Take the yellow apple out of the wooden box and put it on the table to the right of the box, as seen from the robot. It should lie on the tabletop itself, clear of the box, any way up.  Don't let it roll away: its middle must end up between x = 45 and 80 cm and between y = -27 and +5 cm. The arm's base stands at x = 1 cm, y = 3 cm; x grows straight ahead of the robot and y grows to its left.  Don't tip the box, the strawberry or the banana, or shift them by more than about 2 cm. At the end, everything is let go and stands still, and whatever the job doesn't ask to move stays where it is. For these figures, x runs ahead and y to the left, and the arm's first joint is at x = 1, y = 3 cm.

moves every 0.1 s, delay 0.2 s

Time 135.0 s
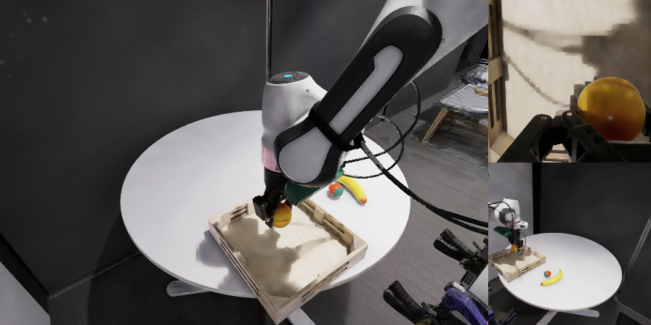C535 R518628366500600501421500439054e588482317

R499502501
R499502501
hold
hold
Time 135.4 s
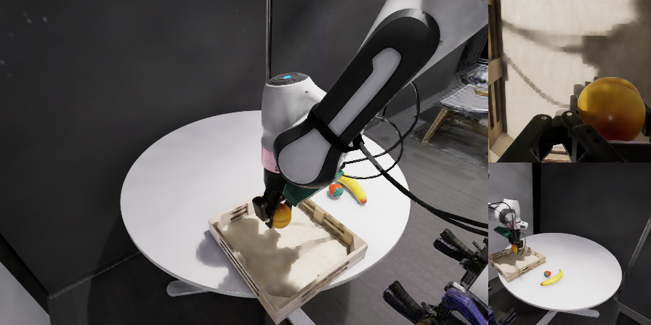C535 R518628366500600500420500440054e588482317

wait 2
R503497511
R507494522
R511492535
R514491544
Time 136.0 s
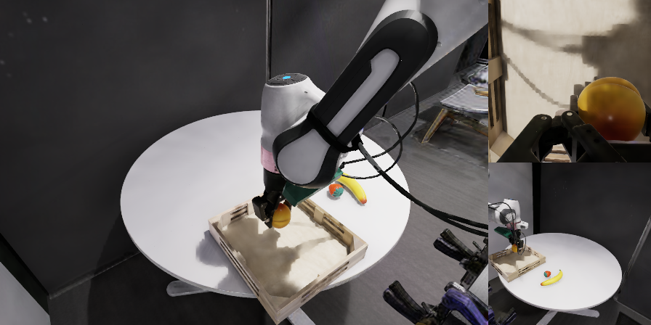C535 R518628367500600501420500440054e588483317

R514491545
R514493545499497499490
R513495544498497499490
R512496544498497500490
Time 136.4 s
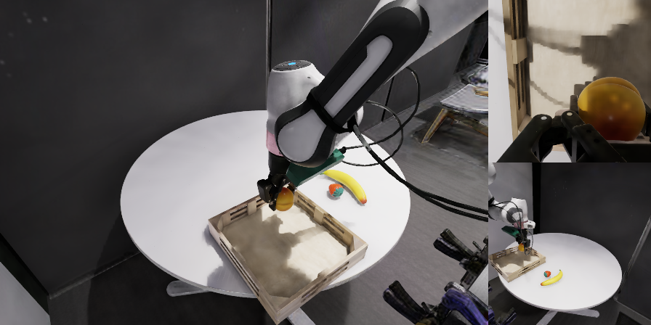C535 R521625379500600502419501442054e590483321

R508498534499497500490
R508498535499497500490
R508499536499497500490
R509498541498497500490
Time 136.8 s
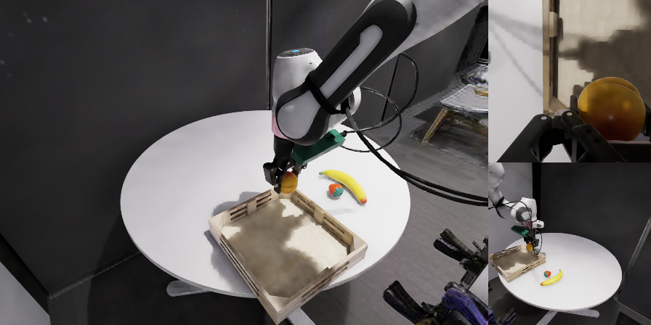C535 R525623392500600501418501442054e592485326

R508499534498497501490
R509500537498497501490
R509501538498497501490
R508502542498497501490
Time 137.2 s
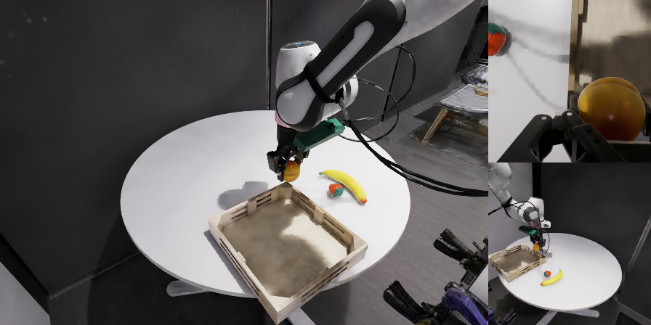C535 R529622403501600502419502442054e593487331

R505502534498497501490
R506505536499497501490
R506508537498497501490
R507510542498497501490
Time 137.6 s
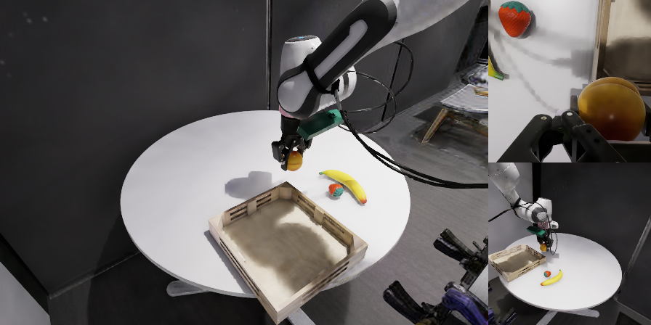C535 R532622415501600502419502442054e594491336

R505509535498497502490
R504519532498497502490
R503528529498497502490
R501536528498497502490
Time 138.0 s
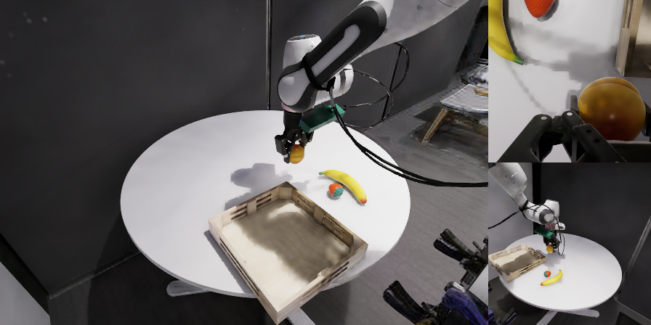C535 R536624426502600502419502442054e594497341

R498530521498497502490
R496534515498498503490
R494534509498498503490
R493533506498498503490
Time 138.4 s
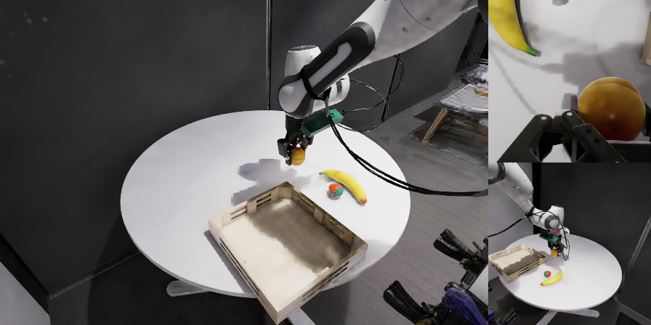C535 R539632433503600502419503441054e594506346

R492527504498498504490
R492524504499498504490
R492520504499498504490
R492517504499498505490
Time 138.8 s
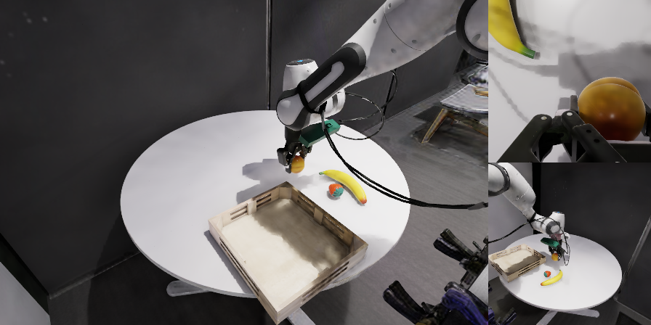C535 R539641434504600501419504441054e592513348

R492515504499498505490
R492514503500498505490
R492510503500498505490
R492510502500498505490
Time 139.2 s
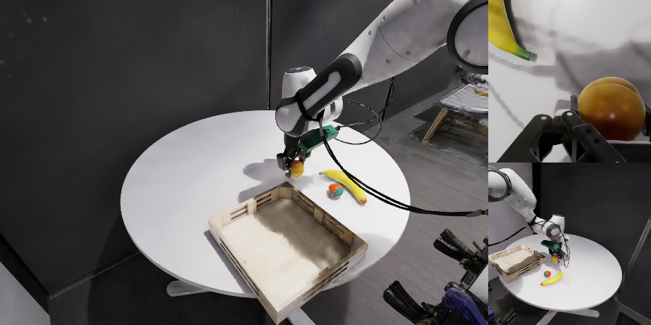C535 R539646435505600501419504441054e592517349

R492510502499498505490
R492511502499498505490
R492509502499499505490
R492507502499499505490
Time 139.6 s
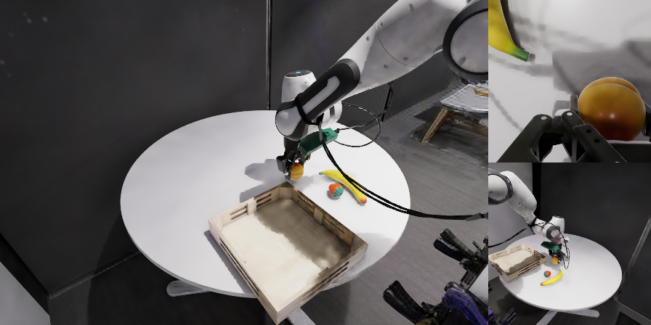C535 R539648435505600501420504441054e591519350

R493504502499499505490
R493503501499499505490
R493502501499499505490
R493502500499499505490
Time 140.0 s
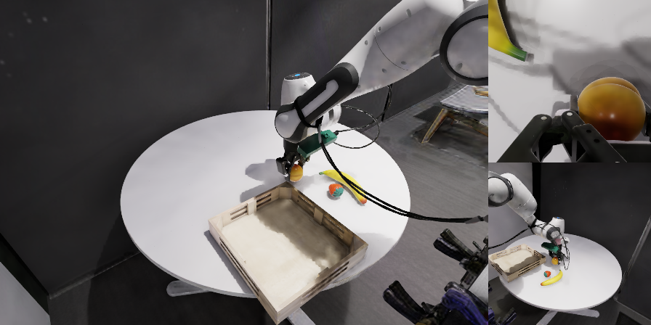C535 R539650435505600501420504441054e591520350

R494502501500499505490
R496502501500499504490
R498502500
hold
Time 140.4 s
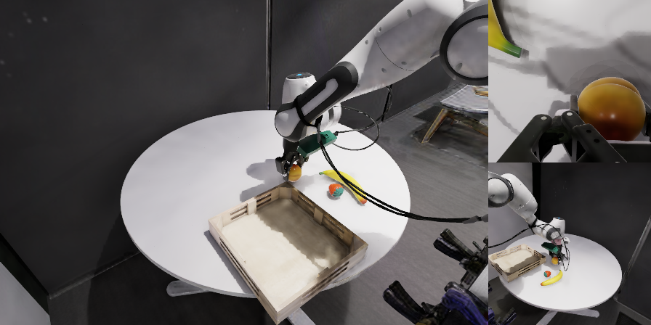C535 R537650435501600500420501440054e592521350

hold
hold
hold
R501499499
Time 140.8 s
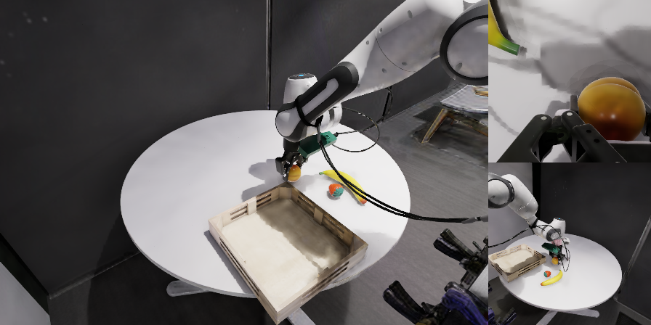C535 R537650436499600500420500440054e592521351

R502499499
R502499499
R502499499
R502499499
R502499499500500499530
R502499499500500499530
R502498499500500499530
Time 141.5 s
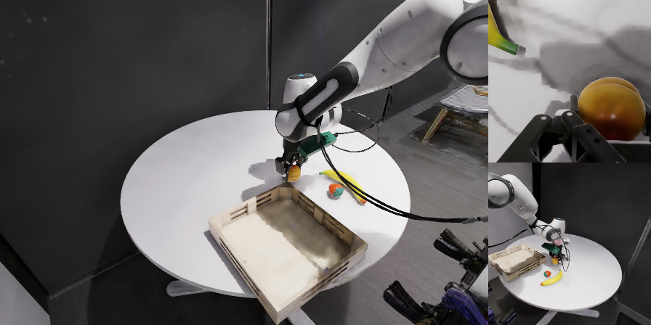C535 R537650436499600500420499440054e592521351

R502497499500500499524
R501491499500500499516
R501485499500500499508
R502470499
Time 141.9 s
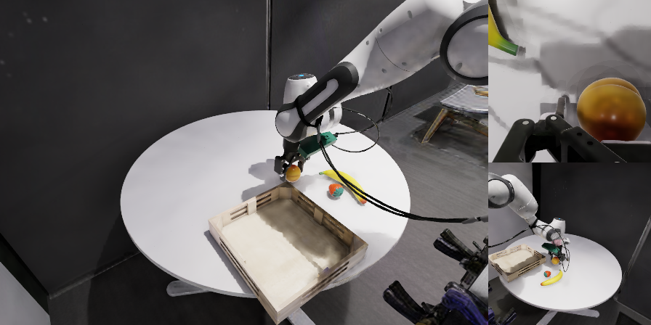C535 R537650435499600500420499440080e592521351

R502458498
R504445496
R505438494
R507440492498500497500
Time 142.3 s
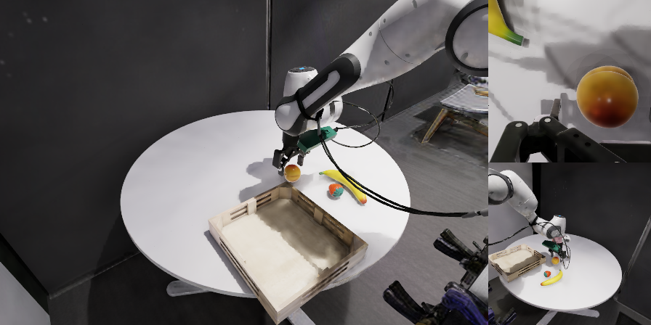C535 R535644437498600502420499440084e593517350

R508445491498500497500
R509464490498499497500
R509480491498499497500
R509493492498499496500
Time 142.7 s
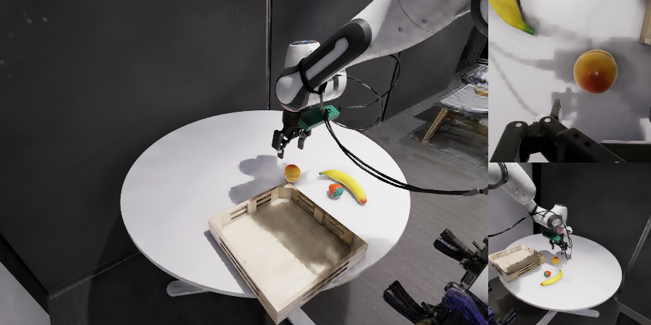C535 R535627437497600502420499440084e595507347

R508499493498499496500
R507499495499499497500
R506498496499499497500
R504497498
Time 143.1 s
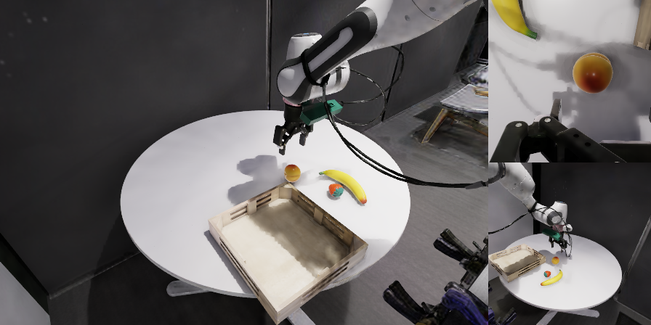C535 R536624436497600501420498440084e595504346

R503496499
R502497500
R501498501
hold
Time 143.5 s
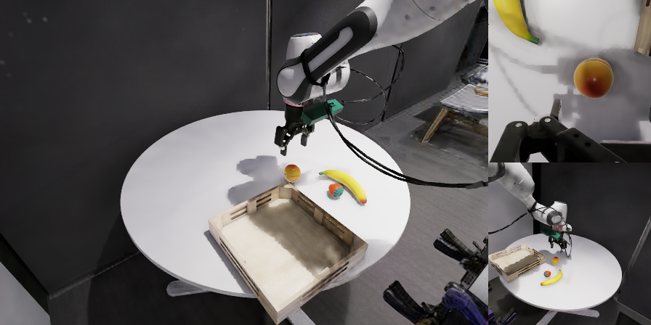C535 R537624435499600500420499440084e595503346

hold
hold
hold
hold
